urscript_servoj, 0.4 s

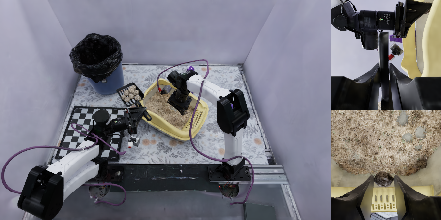R joints 35 115 96 -65 -3 -22, 311 -95 96, 6 10 -99, 84 -54 0, 32. L joints -21 49 13 34 51 94, 229 100 222, 31 -95 -3, 2 4 -100, 12. Camera -193 19 887, 54 -2 -84, -1 -100 2
servoj([0.6076, 2.0075, 1.6736, -1.1357, -0.0602, -0.3900]) # right
rq_move(158) # right
servoj([-0.3681, 0.8504, 0.2183, 0.5861, 0.8900, 1.6327]) # left
rq_move(218) # left

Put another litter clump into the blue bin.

servoj([0.6472, 1.8978, 1.8469, -1.1541, -0.2091, -0.2994]) # right
rq_move(255) # right
rq_move(255) # left
